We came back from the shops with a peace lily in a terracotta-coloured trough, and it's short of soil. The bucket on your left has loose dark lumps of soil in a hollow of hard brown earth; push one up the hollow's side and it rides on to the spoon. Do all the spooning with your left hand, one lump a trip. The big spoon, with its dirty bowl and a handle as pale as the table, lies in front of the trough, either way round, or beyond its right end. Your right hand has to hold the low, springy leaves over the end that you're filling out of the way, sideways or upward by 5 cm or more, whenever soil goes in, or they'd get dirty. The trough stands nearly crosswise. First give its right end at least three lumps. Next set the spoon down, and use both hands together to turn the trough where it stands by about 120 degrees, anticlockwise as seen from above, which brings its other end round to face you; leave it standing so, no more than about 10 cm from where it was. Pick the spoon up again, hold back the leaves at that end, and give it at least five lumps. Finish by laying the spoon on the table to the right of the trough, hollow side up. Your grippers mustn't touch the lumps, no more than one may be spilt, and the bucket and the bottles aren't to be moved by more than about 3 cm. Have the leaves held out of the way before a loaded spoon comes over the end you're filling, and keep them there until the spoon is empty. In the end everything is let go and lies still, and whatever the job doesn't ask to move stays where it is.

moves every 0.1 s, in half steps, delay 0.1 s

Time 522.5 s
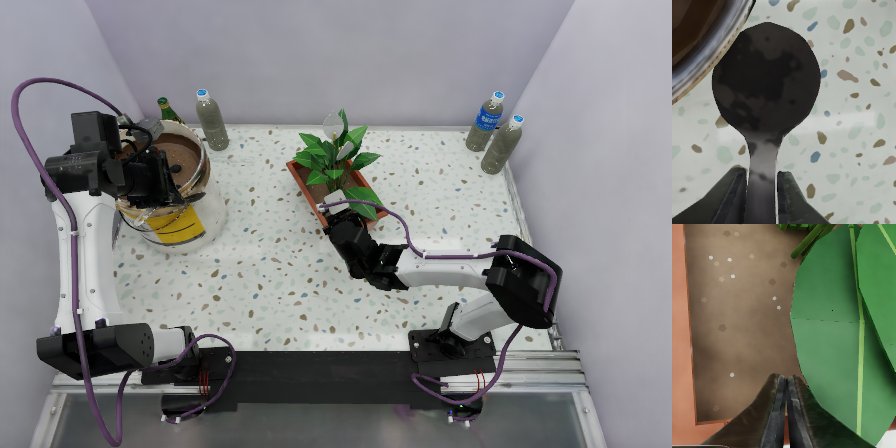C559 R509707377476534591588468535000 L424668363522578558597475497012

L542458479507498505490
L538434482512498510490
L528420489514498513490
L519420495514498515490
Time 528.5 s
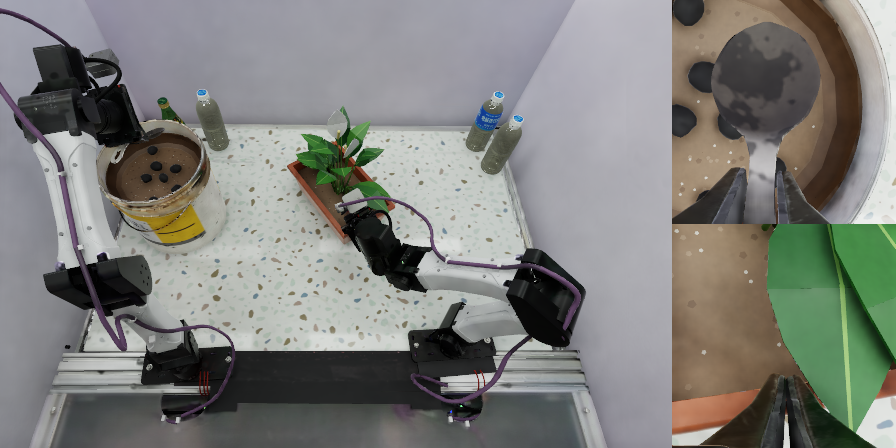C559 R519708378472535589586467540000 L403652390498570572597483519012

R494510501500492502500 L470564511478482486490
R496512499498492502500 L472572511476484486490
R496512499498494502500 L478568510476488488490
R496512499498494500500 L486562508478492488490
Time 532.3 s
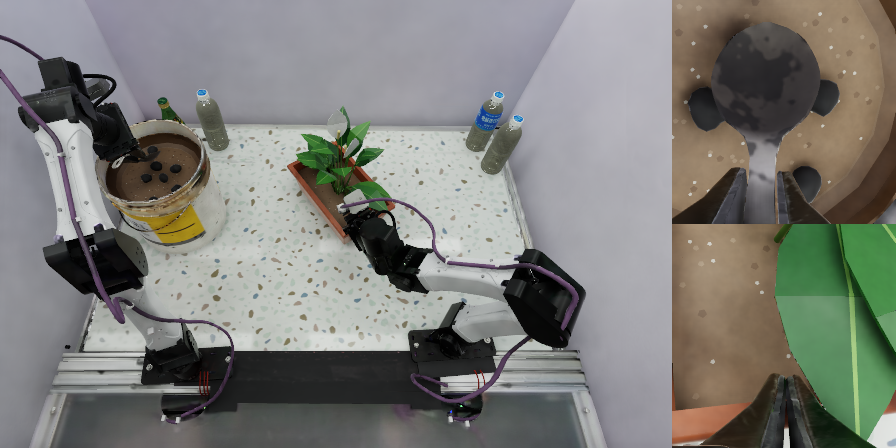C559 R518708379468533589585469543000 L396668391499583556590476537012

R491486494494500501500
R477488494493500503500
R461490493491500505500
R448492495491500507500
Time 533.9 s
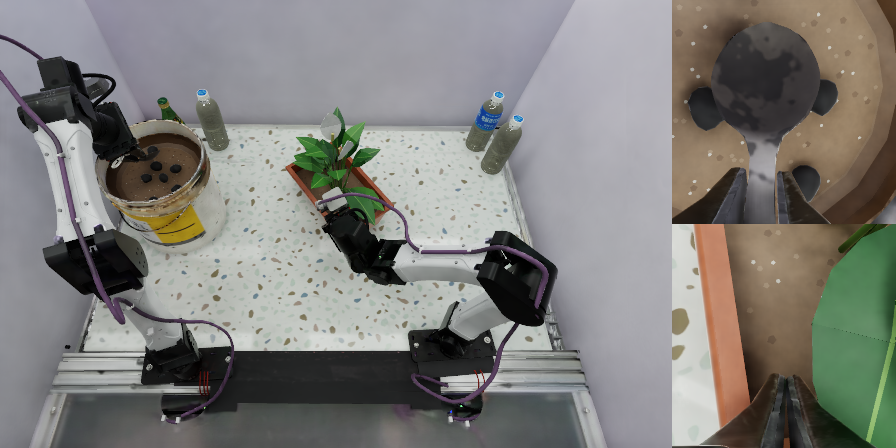C559 R507711378472540587586470541000 L396668391499582557590476537012

R449488489500516510500
R460482495502514514500
R465476500504516515500
R467472502503516517500
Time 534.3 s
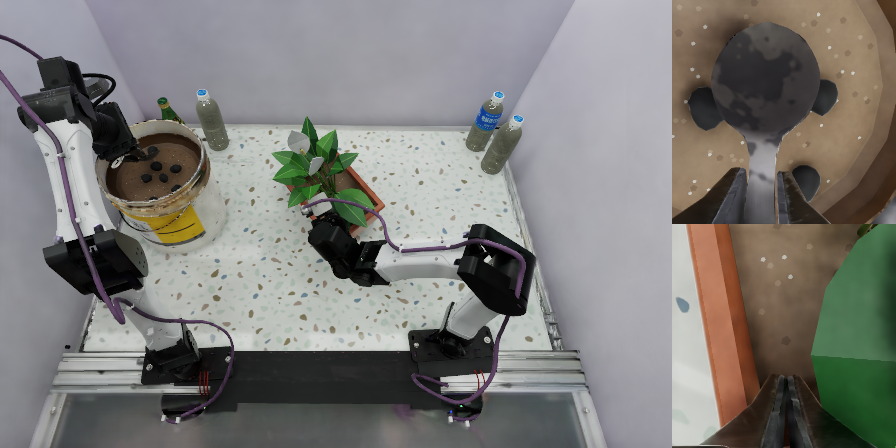C559 R501714376477543588587469538000 L396668391499582557590476537012

R463472502504514515500
R463470502505512517500
R463468504505512519500
R461466505506512521500
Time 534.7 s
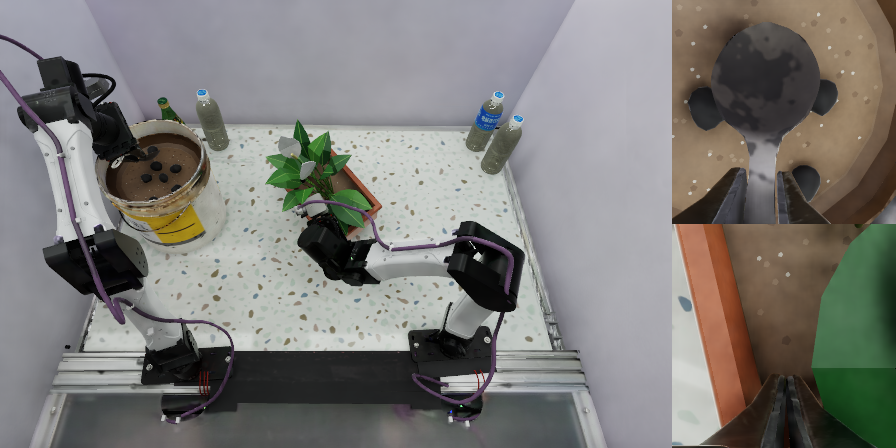C559 R500715375483544588588467533000 L396668391499582557590476537012

R459464505506512521500
R460462507508508522500
R464460508508506522500
R468458509508506524500
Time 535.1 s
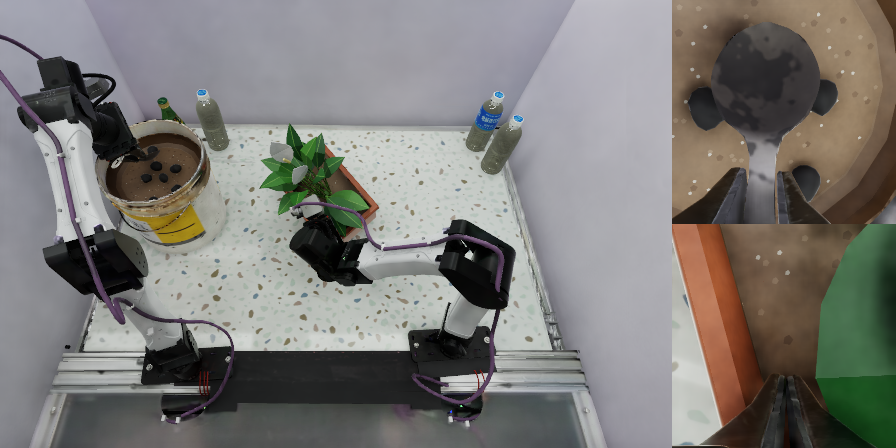C559 R499716374487544589589466530000 L396668391499582557590476537012

R468458509508504524500
R468458509508504524500
R468458509508504524500
R468458509508502522500
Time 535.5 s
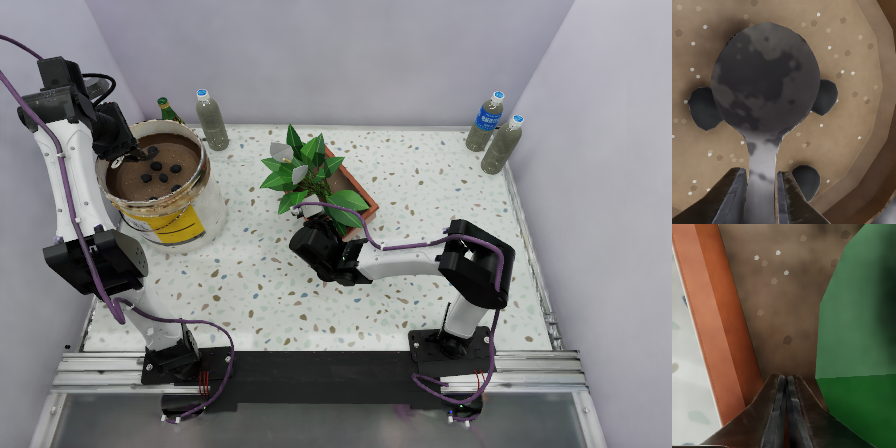C559 R499715375487544589590467529000 L396668391499582557590476537012

R470462509507502519500
R477472506506500515500
R486484502505500509500
R492496499
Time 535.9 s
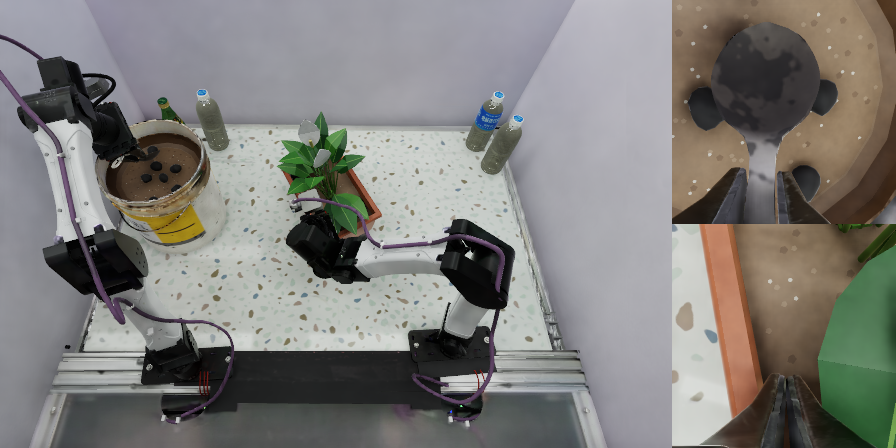C559 R496711376486539591593474526000 L396668391499582557590476537012

R497504493
R501508494496496497500
R501508494496496497500
R503508494496496497500
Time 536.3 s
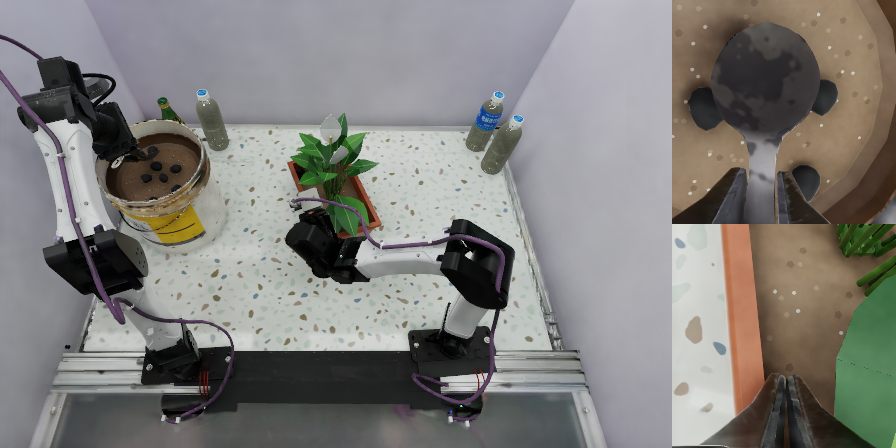C559 R495710376485538591594475525000 L396668391499582557590476537012

R503508496
R505508497
R505508497
R505506497
R505506497
R505506497
R506506499
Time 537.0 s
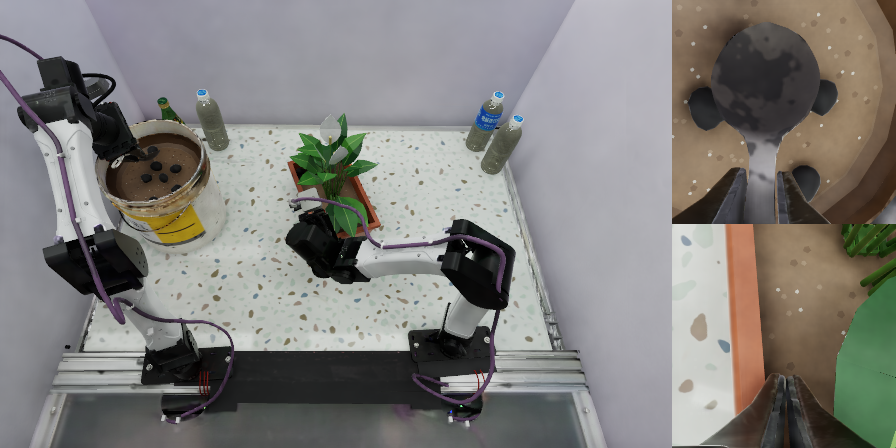C559 R494710376484539591593476527000 L396668391499582557590476537012

R508504499
R506502501
R506498503
R506498503
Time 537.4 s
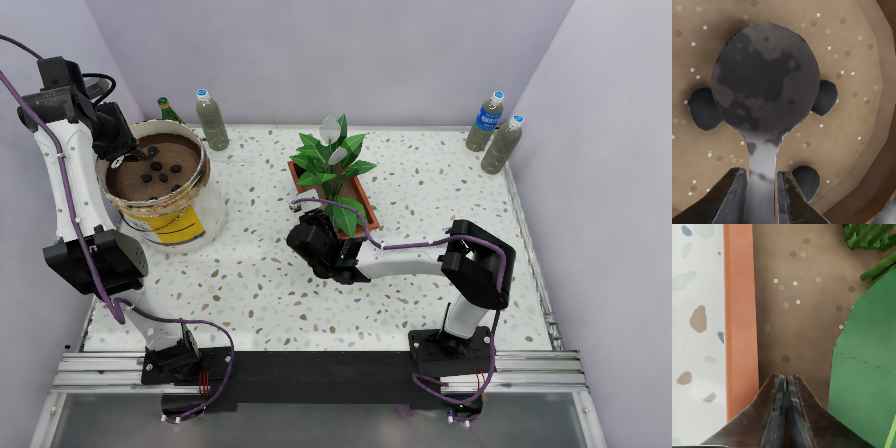C559 R494711375483540590593475528000 L396668391499582557590476537012

R504498503
R504490501
R506482501
R508478501502500498500
R506470501504498501500
R509466495507492505500
R515466486509486508500
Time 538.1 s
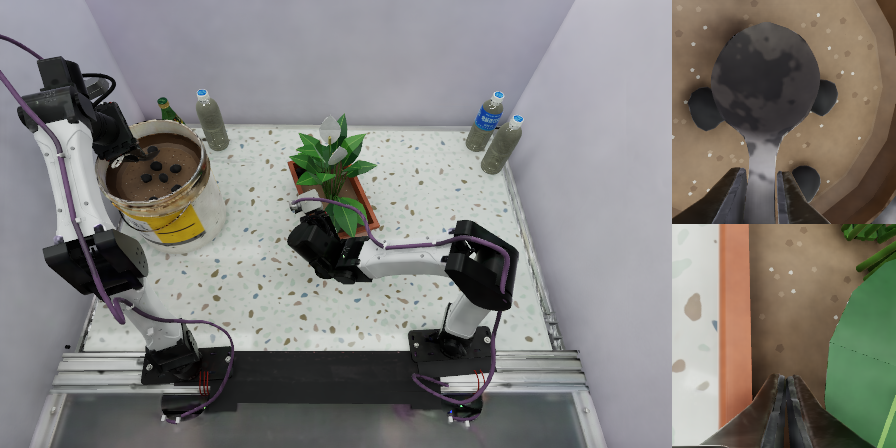C559 R496711374483542589592473530000 L396668391499582557590476537012

R520470477511476508500
R515466472510470512500
R518472477510466514500
R519476485508466512500
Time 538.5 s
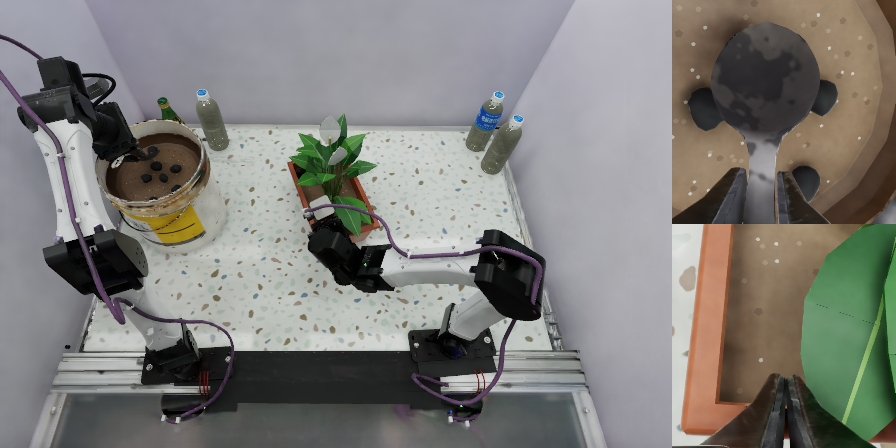C559 R501709370472540587588475540000 L396668391499582557590476537012

R511482494507474509500
R510486504507480507500
R509486510507484507500
R512486512507488507500
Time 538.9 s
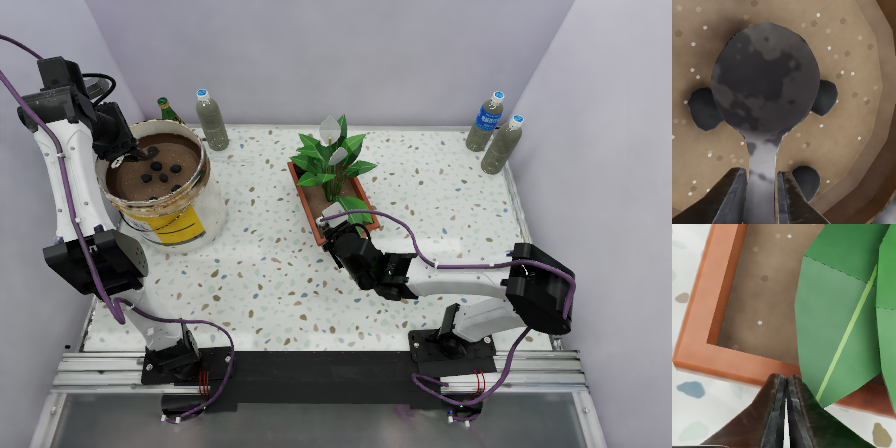C559 R504708366458539582582478553000 L396668391499582557590476537012

R510484512507492507500
R504486515507498505500
R499486516507500505500
R499490518507502507500
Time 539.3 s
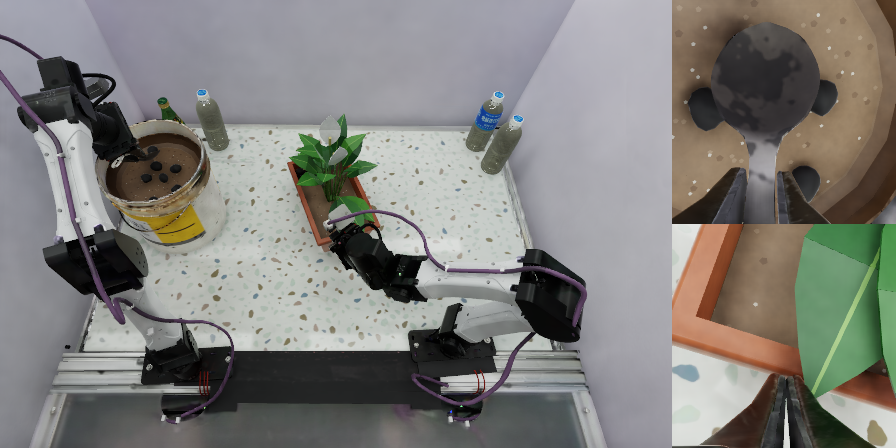C559 R506710365453539579579479558000 L396668391499582557590476537012

R499496520507504507500
R501498518507504507500
R501498518506506503500
R501496516506506503500
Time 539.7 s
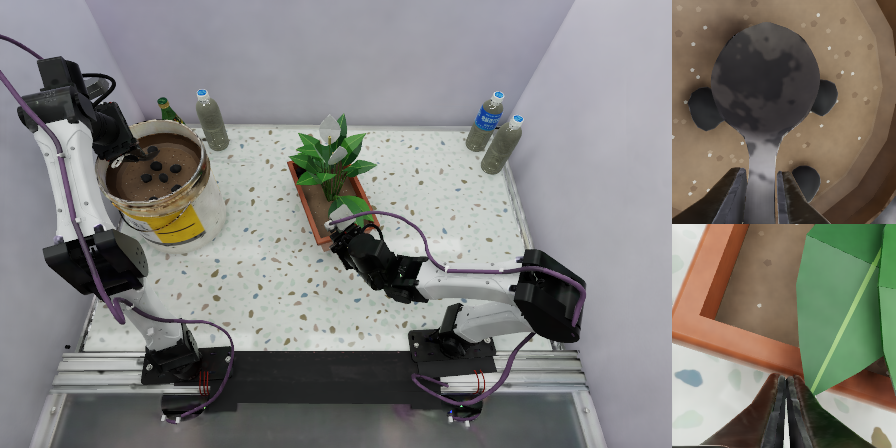C559 R506710366451538579579480558000 L396668391499582557590476537012

R499488520508506503500
R499484520507506505500
R499484520507506505500
R499484518507506505500
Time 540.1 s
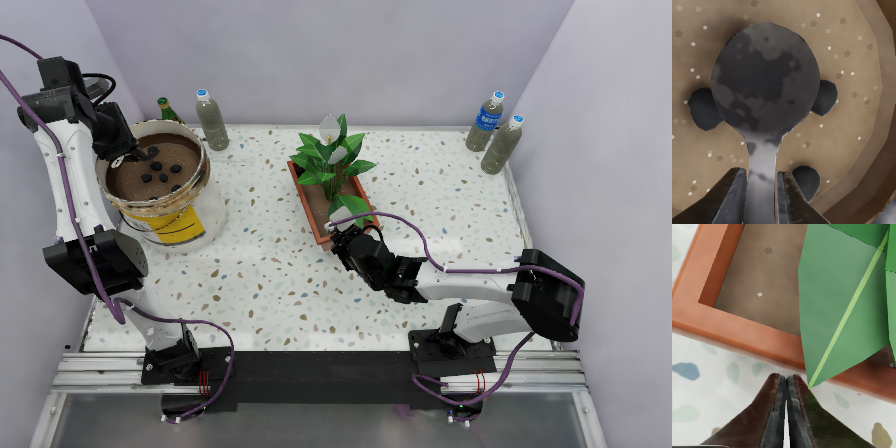C559 R506711366452539579579479558000 L396668391499582557590476537012

R498484514507506505500
R498486510505504505500
R501488508504504503500
R501490506
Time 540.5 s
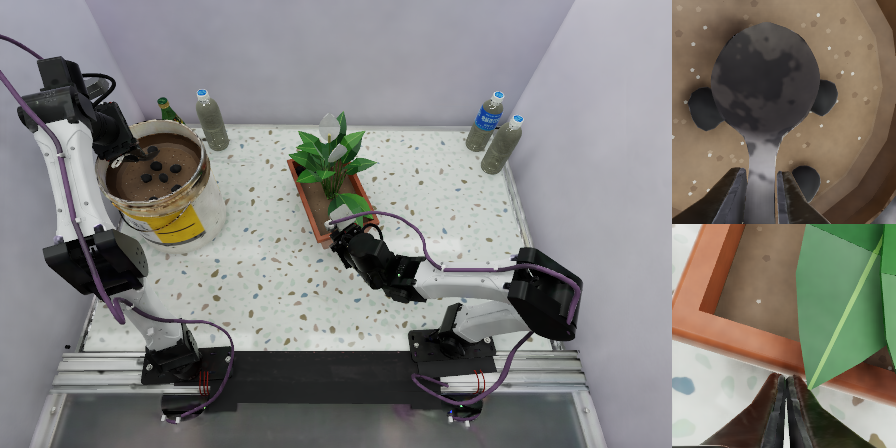C559 R506710367452536580580479557000 L396668391499582557590476537012

R501494504
R502496502
R500496502
R500496500
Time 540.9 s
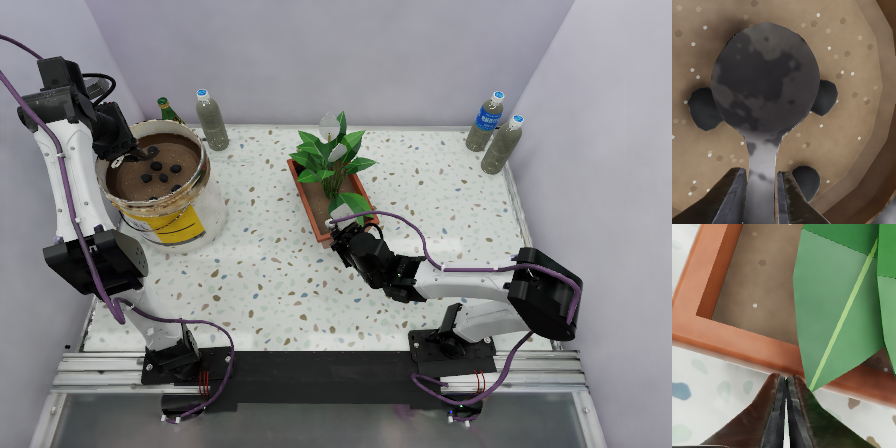C559 R506710368453535581580479556000 L396668391499582557590476537012

hold
hold
hold
hold
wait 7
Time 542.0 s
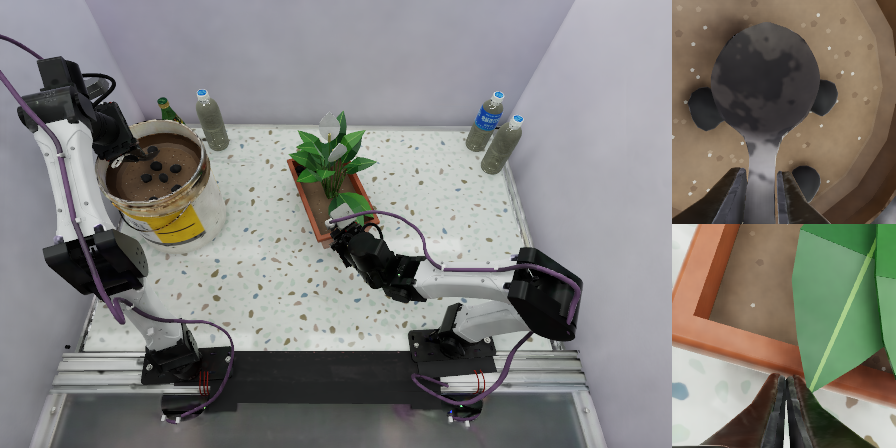C559 R506710368453536581580479556000 L396668391499582557590476537012

R496488499
R496480499
R491480507500502502500
R488488512500504502500
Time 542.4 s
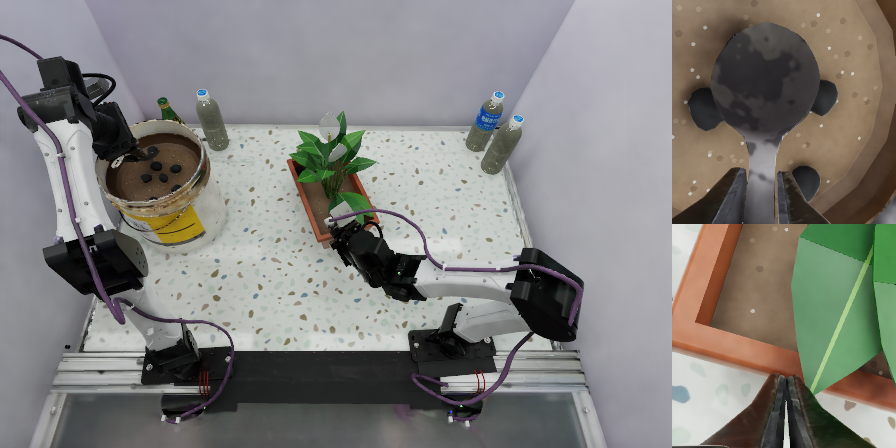C559 R506708368453535581581479556000 L396668391499582557590476537012

R487500518500506500500
R488512520498506498500
R491516517498506498500
R494512513
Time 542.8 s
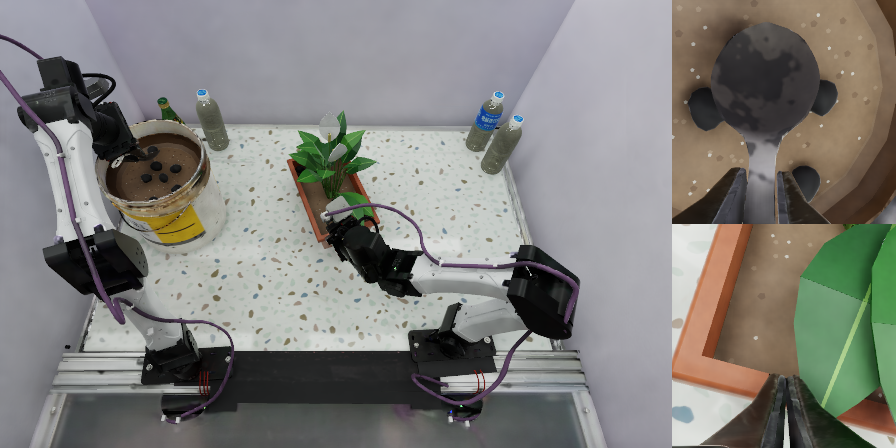C559 R504706370454535582581479554000 L396668391499582557590476537012

R494510509
R497514508
R497518506
R497522506
